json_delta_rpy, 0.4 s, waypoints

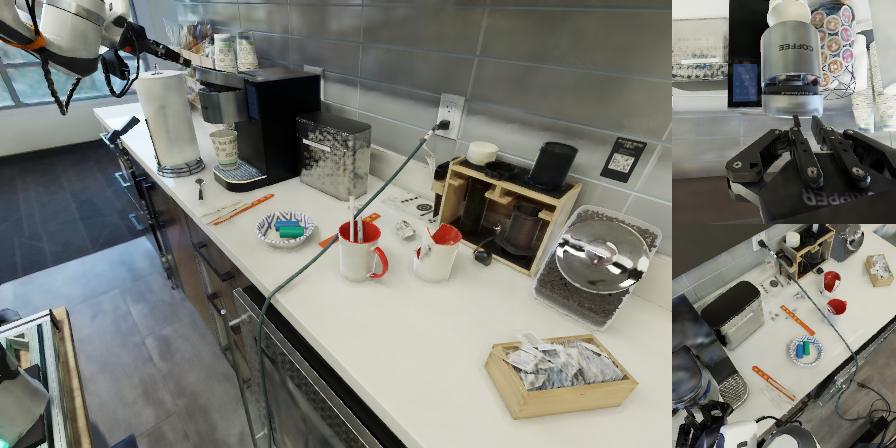R 566 493 377, 88 12 -47, -11 99 4, 21. Camera 242 -586 515, 53 65 -54, 78 -63 1

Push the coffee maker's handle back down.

{"arm": {"position": {"x": -30.1, "y": -7.5, "z": 10.8}, "rotation": {"roll": 0.7, "pitch": -0.1, "yaw": 0.0}, "grip": 0.90}}
